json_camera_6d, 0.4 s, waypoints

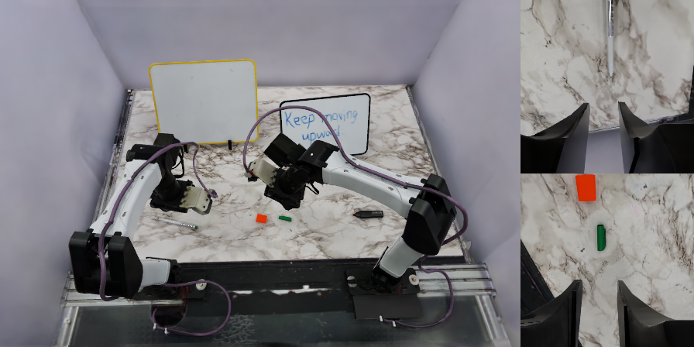R 76 75 899, -33 41 85, 22 -85 49, 31. L -258 87 898, 9 52 85, -22 84 -49, 27. Camera 956, 0 -50 -87
{"right": {"position": [0.076, 0.075, 0.899], "rotation": [-0.919, -0.347, -0.189, 0.219, -0.845, 0.487], "gripper": 0.031}, "left": {"position": [-0.258, 0.087, 0.898], "rotation": [0.972, 0.141, -0.188, -0.218, 0.843, -0.493], "gripper": 0.027}}

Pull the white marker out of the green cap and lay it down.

{"done": true}
